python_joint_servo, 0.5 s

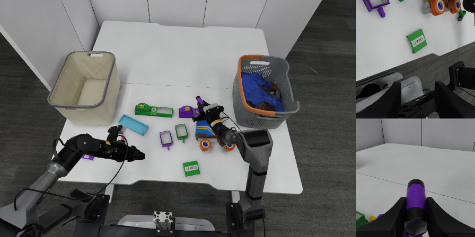R joints 14 123 -51 -14 -60 6, 491 -135 129, 88 45 -13, 45 -89 -2, 22. L joints -17 58 -40 -43 61 4, 162 117 235, 14 -66 -73, -17 -75 64, 36. Camera -98 -29 973, 51 1 -86, 5 -100 2
right.servo_j([0.243, 2.140, -0.889, -0.249, -1.044, 0.100])
right.gripper.move(0.022)
left.servo_j([-0.299, 1.007, -0.706, -0.746, 1.057, 0.067])
left.gripper.move(0.036)

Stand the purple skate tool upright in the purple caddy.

right.servo_j([0.243, 2.182, -0.905, -0.238, -1.069, 0.074])
right.gripper.move(0.010)
left.gripper.move(0.035)
